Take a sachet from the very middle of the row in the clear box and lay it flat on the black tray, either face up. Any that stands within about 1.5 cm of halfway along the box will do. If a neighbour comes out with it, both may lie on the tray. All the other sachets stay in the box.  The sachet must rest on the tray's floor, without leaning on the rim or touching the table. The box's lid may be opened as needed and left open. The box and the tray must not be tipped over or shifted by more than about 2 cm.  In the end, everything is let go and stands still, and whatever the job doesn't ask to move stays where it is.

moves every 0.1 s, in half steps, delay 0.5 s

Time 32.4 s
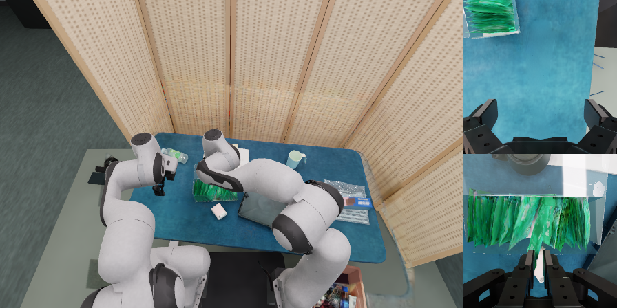C555 R488755394500600499600500505009e557650306 L431735371502600498491499400085e451649255

R713488451506506579491
R691490452507506578491
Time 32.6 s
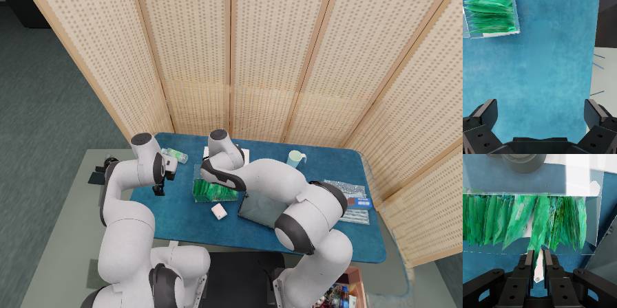C555 R492757394495600497600505506009e560648304 L431735371502600498491499400085e451649255

R669492453505504578491
R637514462503502571491
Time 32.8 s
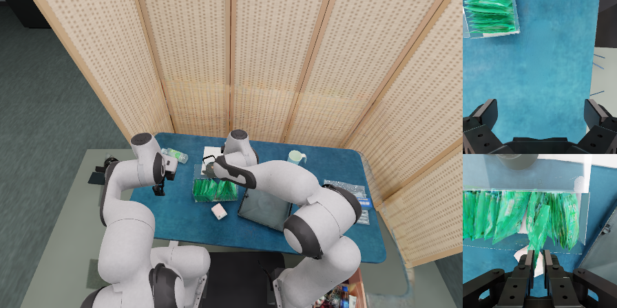C555 R508757393477597494597524505009e568645298 L431735371502600498491499400085e451649255

R618540473502502565491
R592582488502502549491
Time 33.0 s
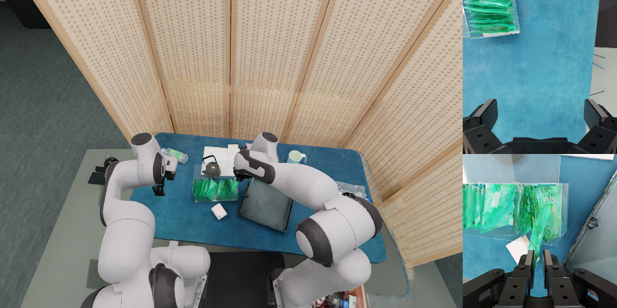C555 R525757391458591494591542503009e575643293 L431735371502600498491499400085e451649255

R574620497502502536491
R544640510500500521491
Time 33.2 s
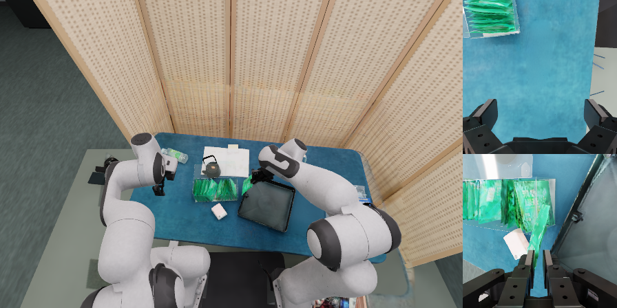C555 R537757388446584494584554503009e579643290 L431735371502600498491499400085e451649255

R521646518500500512491
R507636526
